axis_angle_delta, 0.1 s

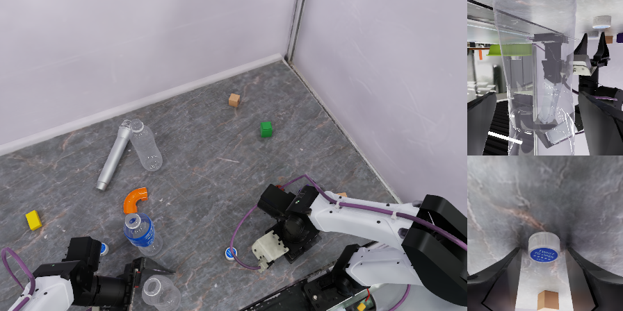R 147 -265 13, -2 -1 -100, 98 21 -2, 46. L 138 92 103, -33 -70 -63, 90 -43 0, 84. Camera -3 -2 848, 46 -21 -86, -42 -91 0

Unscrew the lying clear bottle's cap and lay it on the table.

right position: 0.2 0.1 0.2; rotation: 0.04 -1.00 0.00 1.1; gripper: 4.7
left position: 0.0 0.0 0.0; rotation: 0.45 0.24 -0.86 0.1; gripper: 8.5
